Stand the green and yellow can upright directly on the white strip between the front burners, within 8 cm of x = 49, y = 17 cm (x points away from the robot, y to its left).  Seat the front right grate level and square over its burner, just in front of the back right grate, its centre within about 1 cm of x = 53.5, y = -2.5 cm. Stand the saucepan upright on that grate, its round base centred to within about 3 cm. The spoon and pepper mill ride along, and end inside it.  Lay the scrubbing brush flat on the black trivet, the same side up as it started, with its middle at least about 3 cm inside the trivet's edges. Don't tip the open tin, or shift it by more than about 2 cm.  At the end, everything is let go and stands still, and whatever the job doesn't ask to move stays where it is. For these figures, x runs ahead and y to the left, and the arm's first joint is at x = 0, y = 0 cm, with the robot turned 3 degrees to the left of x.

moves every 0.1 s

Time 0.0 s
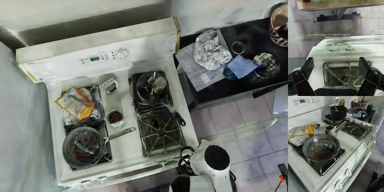C574 R547723227498598482598506520089e552632123

R495506506503500500460
R489513512506500501460
R482521519510500501461
R476527522513500501470
R473530523514501502480
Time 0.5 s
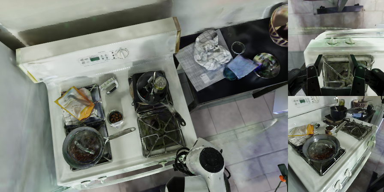C574 R544728234498600492598504522052e552632124

R471530523514501502489
R471530523515501503500
R472530523515501503500
R473528521514501503500
R476525519512501502500
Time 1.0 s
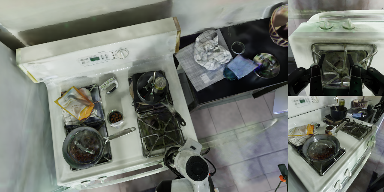C574 R535739243497599510597501523045e551631126

R479521516510502502500
R482517513509502502500
R485514511508501502500
R487512509506501502500
R488510507505501502500
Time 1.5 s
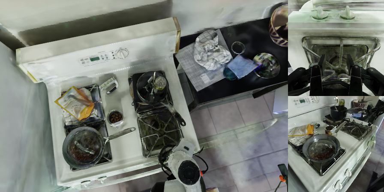C574 R530744248496598519597500523045e550630130

R489508506505501502500
R491506504504501502500
R491506504503501502500
R491506504503501502500
R491507505504501502500
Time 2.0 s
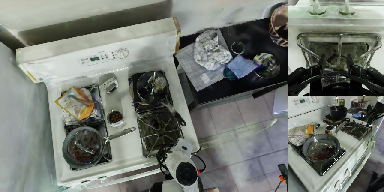C574 R528746250495597522597499523045e549630132

R492506503503501502500
R493505501502501501500
R494502500
R495501500
R496500500
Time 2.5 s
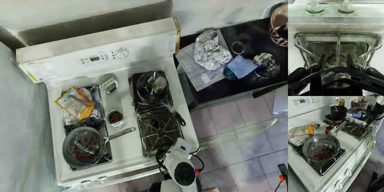C574 R527747250495597524597499523045e549629134

R496500500
R497501499
R497501499
R498501499
hold
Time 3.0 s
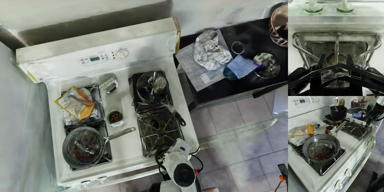C574 R526748251495597525598500522045e549629134

hold
hold
hold
R500508502
R500517504
R500523506
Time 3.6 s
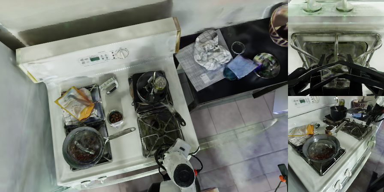C574 R526750251494596526598500522045e548629135

R500526506
R500522507
R500518506
R500512505
R501508505
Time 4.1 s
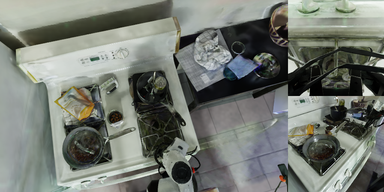C574 R526756252495597525598500522045e547629142

R501505504500499500460
R501503504500499500460
R501502504500499500460
R501501503500499500468
R501501503500499500478
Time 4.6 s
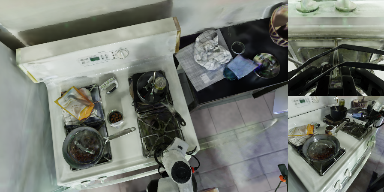C574 R525757252494597526598500522013e547629143

R502501503499499500487
R502501503499499500493
R502501502499499500493
R500502507499499500493
R499503510
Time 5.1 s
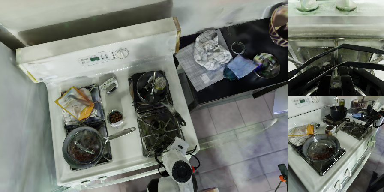C574 R526757253494596526598500522008e547629144

R498503510
R498504511
R497504511
R498503510
R497503509
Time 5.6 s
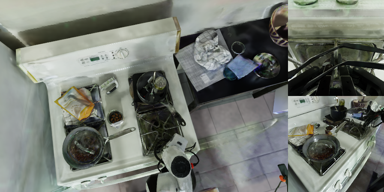C574 R525758256494597525598500522008e546629148

R497503509
R498502507
R498502506
R499501504
R499501503
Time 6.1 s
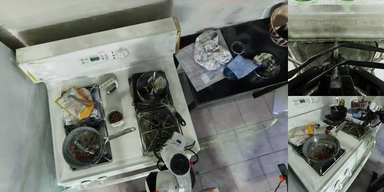C574 R524759258494597525598500522008e545629150

R499501504500499500523
R499501504500499500523
R499501504500499500521
R499500503500500500512
hold
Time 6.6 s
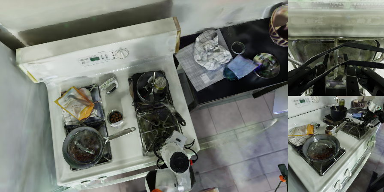C574 R524760259494597524597500523031e545629152

R500498499
R500498498
R500498498
R500498498
R500498498
R500498498
R500498498
R500498498
R500498498
R500499498
R500500497
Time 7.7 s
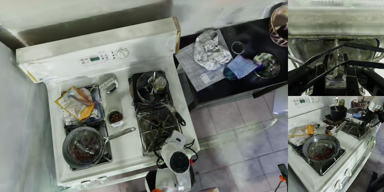C574 R524759260494597525597500523031e545629152

R500501497
R500501497
R500501498
hold
hold
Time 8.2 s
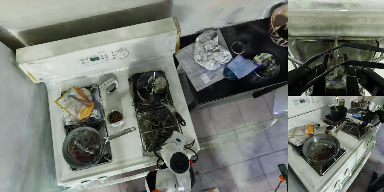C574 R524759259494597525597500523031e545629151

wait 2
R500488500
R500477500
R500456499502500500540
R500438499503500500540
R501425500506500500540
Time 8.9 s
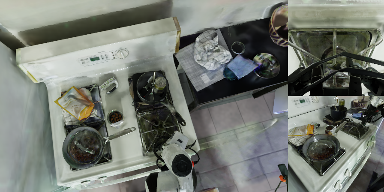C574 R523748259492596528598502522047e547629142

R503418499508500500540
R504417502510501500537
R506419505511501500527
R507431517510502499519
R507443527509502498510
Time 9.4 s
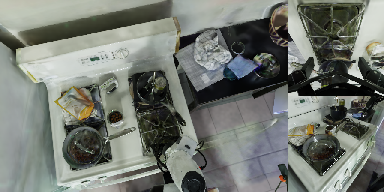C574 R522721261488591541598504522088e552632124

R506462538507502497500
R505476546505502497500
R505489553504501496500
R504497560504501497500
R504502564504501497500
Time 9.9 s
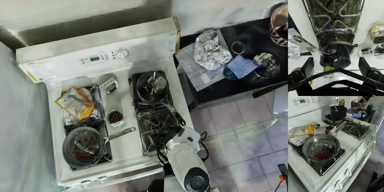C574 R522709274487586550598503520089e551630129

R503505566504501497500
R502505566504501497500
R501504566504500498500
R500504566504500498500
R499504566504499499500
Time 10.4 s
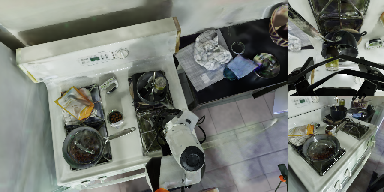C574 R522709292489583555598502518089e547629145

R498504564504499499500
R498505560504498498500
R498505552503498498500
R498505545503498498500
R498505539503498498500
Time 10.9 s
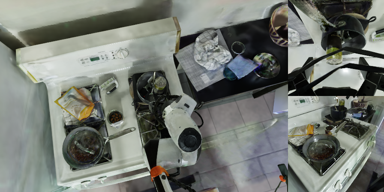C574 R521709306488581558599502517089e543630157

R498505534503498498500
R499505530502498498500
R499505527502497498500
R500505524501497498500
R500505523501497498500
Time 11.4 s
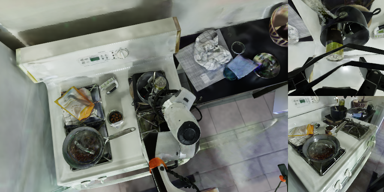C574 R521709312488579559599502517089e542631162

R500505523501498497500
R500506523501498497500
R500506521501498497500
R500507518501498497500
R500507516501498498500
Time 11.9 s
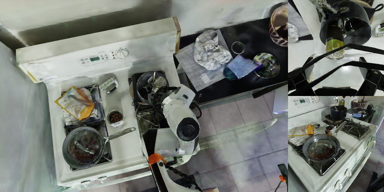C574 R520708315488579560599502517089e541632165

R501506514501498498500
R501506513501498498500
R501506513501498497500
R500506511
R500505509
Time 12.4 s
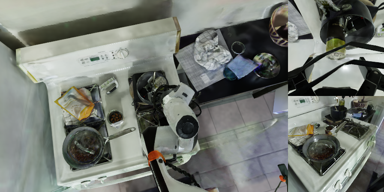C574 R520710317489579561598501518089e541632167

R500502505
hold
R501498499
R501498498
R501499497
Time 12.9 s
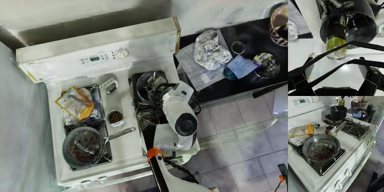C574 R520710319489579561598500518089e540633169

R501499497
R501499497
R501499497
R500499497
R500499497
R500499497
R500500497
R500500497
R500501497
R500502497
R500502497
R500502497
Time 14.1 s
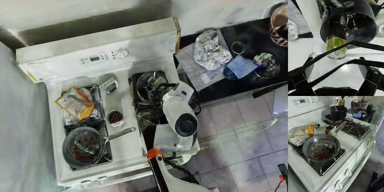C574 R521710319489578561598499519089e540633169

R499509503
R498516510
R497523517
R496528524
R495526527
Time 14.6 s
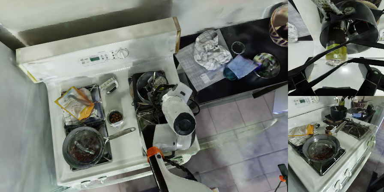C574 R521716319490580559598499519089e540634171

R495522529
R494516527
R494511525
R495507522
R495505520
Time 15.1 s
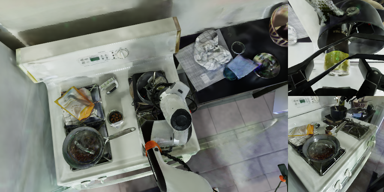C574 R520721323490580559598499518089e538636176

R496503518
R496502517
R496502516502499502460
R496502516502499502460
R497502515502499502460
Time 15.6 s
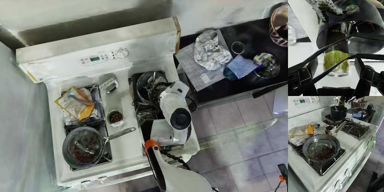C574 R520721324490580559598499518075e538636177

R498502515502499501460
R499502514502499501460
R500502510501500500460
R500494506500500500460
R500485502500500500460
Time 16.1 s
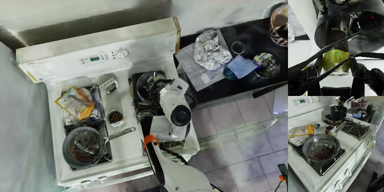C574 R519721328489579561598500518056e537637180

R500468499
R501450498
R501436496
R502428493
R503435490
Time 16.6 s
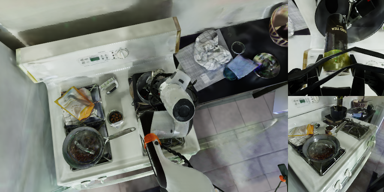C574 R518708330487578561598501520056e538637178

R505446489
R506460488
R507471489498503499490
R507480490498503499490
R507485490498503499490
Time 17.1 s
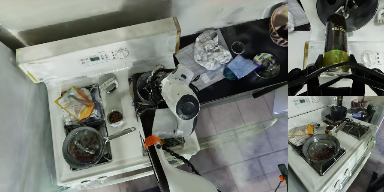C574 R517698330486578561598501521056e539635175

R507487490499503499490
R507487490499503499490
R507487490499503499490
R507487490499503499490
R505488490
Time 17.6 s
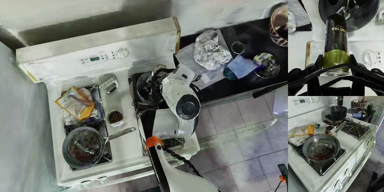C574 R519696329488578561598500519056e539635174

R503491492
R500496494
R498501496
R498504498
R498505498
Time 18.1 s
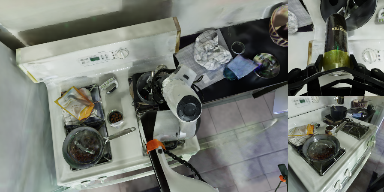C574 R519694328489579560598500518056e540634172

R500504499
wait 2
R500498501
R500498501
R499498501
R499498501
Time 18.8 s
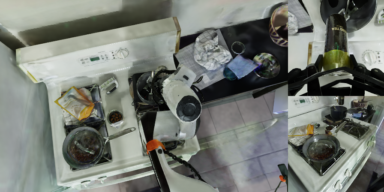C574 R519695327489579560598500518056e539634172

hold
hold
hold
hold
hold
R495502491
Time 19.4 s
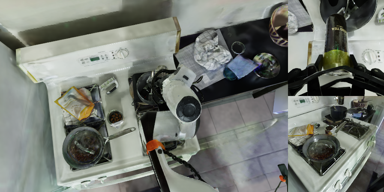C574 R519694327489579561598500518056e539634172

R490503482500498500490
R484503470
R480503461499497500490
R478503456
R477503454500498501490
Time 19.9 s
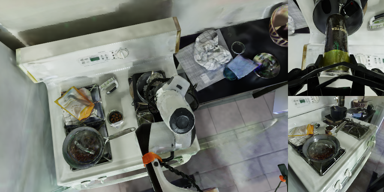C574 R512696318487579560598499522056e541632165

R478503453500498501490
R479504453500498501490
R480504454500498500490
R480503455500498500490
R480502455500498501490
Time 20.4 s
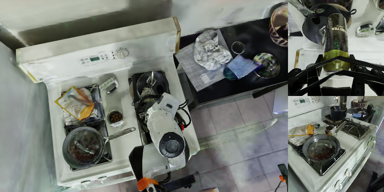C574 R503698302485579559597500526056e543629153

R480502456500498501490
R481502456
R481501457501498500490
R481501457
R481501458501498501490
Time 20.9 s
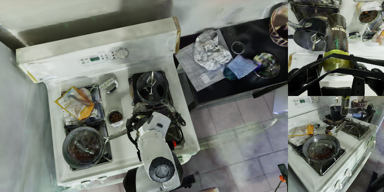C574 R494700286482579558596500529056e546629141

R481501458
R481500459500498501490
R481500459
R481499459501498500490
R481501459
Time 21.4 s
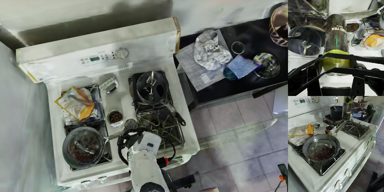C574 R486702270480579558594500533056e548630131

R482503460501499500490
R483508462500499500490
R484513464500499500490
R487521470
R488527475501499501490
